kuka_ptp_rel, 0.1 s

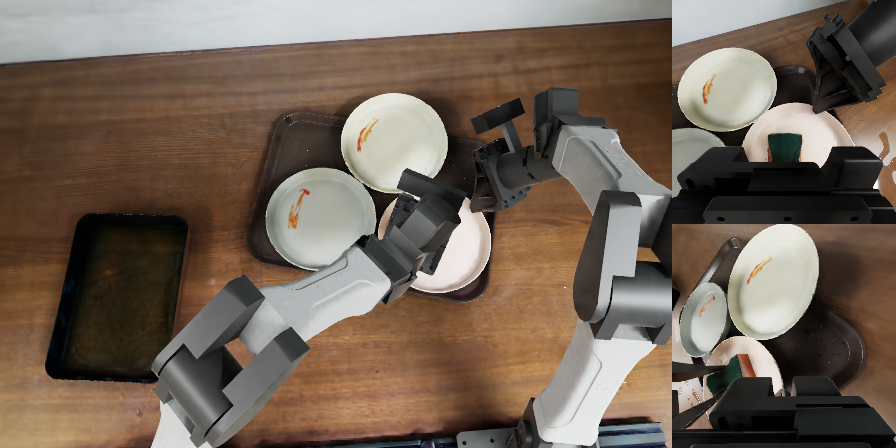R joints -10 119 80 -43 -34 -34, 380 -239 26, 21 53 -82, 49 -79 -38, 1. L joints -52 120 75 -3 -13 -17, 326 -129 24, 58 -38 -72, -52 -86 3, 40. Camera 37 10 884, 36 -1 -93, -8 -100 -2

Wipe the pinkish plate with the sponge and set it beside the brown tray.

R: PTP_REL {A1 -0.02, A2 0.00, A3 0.02, A4 -0.08, A5 -0.04, A6 -0.02}
R: GRIP(0.0)
L: PTP_REL {A1 0.04, A2 1.83, A3 2.88, A4 -0.81, A5 0.04, A6 -0.04}
L: GRIP(0.0)
